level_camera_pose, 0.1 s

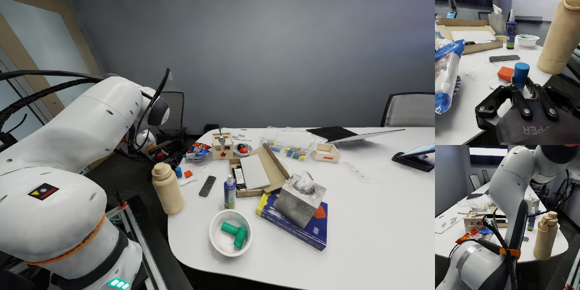R -258 531 562, 78 30 -55, -56 -3 -82, 30. Camera 570, -2 53 85, 100 4 0
R435633390578530445444497418030

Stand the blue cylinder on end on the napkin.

R436636390578530446444497418005
